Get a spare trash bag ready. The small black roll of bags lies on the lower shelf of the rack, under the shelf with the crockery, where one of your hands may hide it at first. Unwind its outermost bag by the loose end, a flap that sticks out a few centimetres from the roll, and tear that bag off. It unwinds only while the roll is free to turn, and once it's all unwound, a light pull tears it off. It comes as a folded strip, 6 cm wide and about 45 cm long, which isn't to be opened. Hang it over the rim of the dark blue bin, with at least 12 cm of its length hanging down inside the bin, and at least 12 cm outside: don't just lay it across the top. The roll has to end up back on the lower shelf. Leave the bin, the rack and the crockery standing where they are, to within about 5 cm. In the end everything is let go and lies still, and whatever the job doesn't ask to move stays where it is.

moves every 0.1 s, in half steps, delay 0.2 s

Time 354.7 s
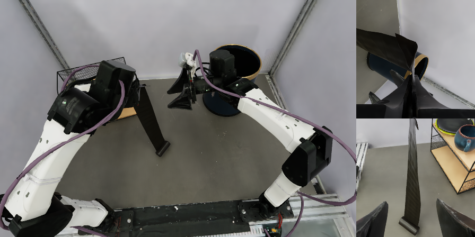C557 R495628361402519497498506600063 L471610354487554583494416554002

R474454502507490517500 L485488489496494502499
R476454502509490517500 L487490491496494502499
R478454502509492517500 L487492491496494502499
R478458502509492515500 L487492491496494502499
R480460501507492513500 L487490491498494500499
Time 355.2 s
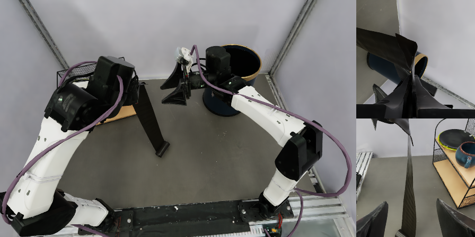C557 R490624363401511492493505600063 L471607354487555583495416554002

R484462499507494511500 L487492491498494500499
R490466497507496509500 L485496491498494500499
R494470498506496506500 L484496493498494500499
R494472498506498506500 L486494493498494500499
R494474498506498506500 L486494493498494500499
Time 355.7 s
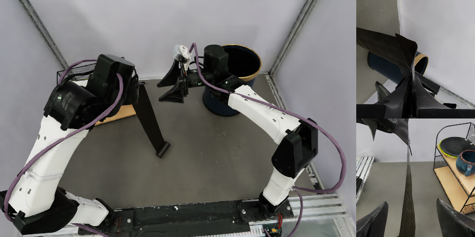C557 R488623364401508490490504599063 L471607353487555583495416555002

R494476500506498506500 L488496493498494500499
R494478500506498504500 L490500495
R496484500504498504500 L492504497
R498494500
hold
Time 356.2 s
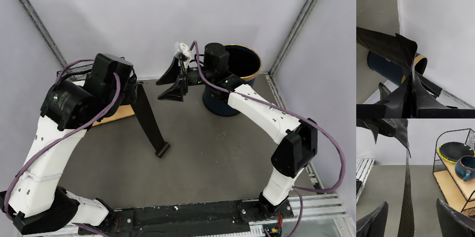C557 R487619363401506489489501599063 L470606352485556582493417555002

R500506500
R500508500
R500508500
R500508500
R500508500
R500508500
R500508500
R500508500
R500508500
R500508500
R500506500
hold
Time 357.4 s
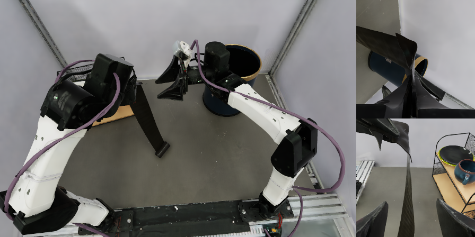C557 R487619363401505489489501599063 L469606352484556581493417556002

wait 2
R476492492500500500491
R453482487500500500491
R457480487500500500493
R453470491502504500493
R462464497504506502493
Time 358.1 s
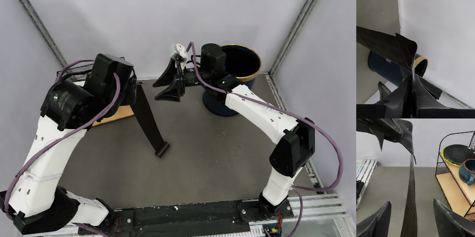C557 R483620361401506486486503599055 L469606352484556582493417555002

R468458504506508502495
R468466506504508502493
R470476504504506502493
R474478504504506502495
R481478507504506502500
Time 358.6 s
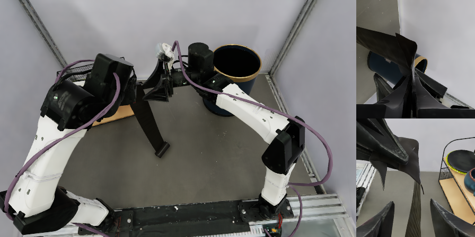C557 R475618359401507486486503599045 L469606352484556582493417555002

R485474507504506502493
R487472507506506504493
R486470505506504504495
R484472505506504504500
R482472505506504504500
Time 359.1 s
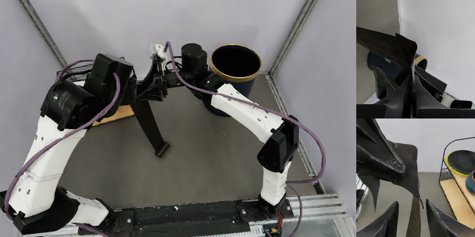C557 R471619359401507487487504599036 L469606352484556582493417555002

R488474505506504504500
R494474504506504504482
R500472506506504504482
R500472506506504504486
R500470504506504504500
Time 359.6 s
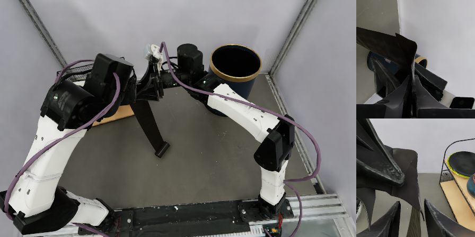C557 R469619358401508486487504599026 L469606352484555582493417555002

R500472506506504504500
R500472504506504504500
R500476502506502504500 L502504498
R502478500506502504482 L504506496
R502480498506500504482 L504508496
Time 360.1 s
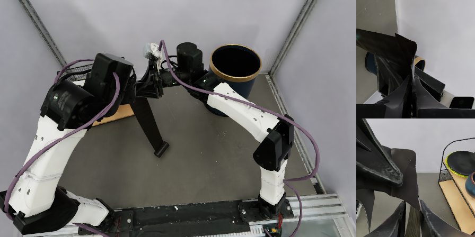C557 R469618359401508488489505599018 L469605353483554583492416553002

R502484498506500504489 L504508494
R501486492506496504500 L504508496
R501486492504496504500 L504508496
R501486492504496504500 L502508496
R501486492504496504497 L502506496
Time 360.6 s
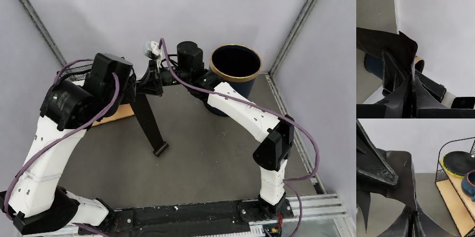C557 R469617360401508491491504600003 L469605353483554582492416554002

R501488492504496504497 L502506498
R501488492504496504497 L502506498
R500488494504498504497 L502506498
R500488496504498504497 L502506500
R500488496 L502506500
R500490496 L502506500
R500490496 L502506500
R500490496 L502506500
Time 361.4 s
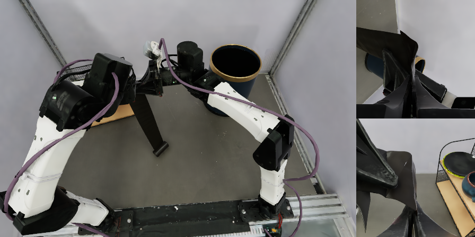C557 R469617360401508490490504599003 L469605353484554582492416554002

R502492496 L502506500
R502492496 L502508500
R502492496 L502508500
R502494496 L502508500
R502494496 L502510500
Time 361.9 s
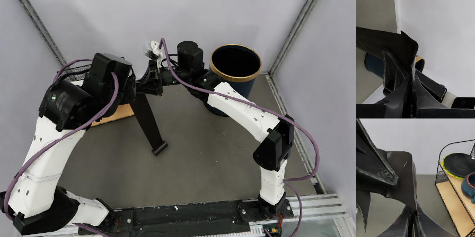C557 R469617360401507490490503599003 L469605353484554583492416554002

R502496496 L502510500
R502496496 L502510500
R502496496 L502510500
R502498496 L502512500
R502498496 L502512500
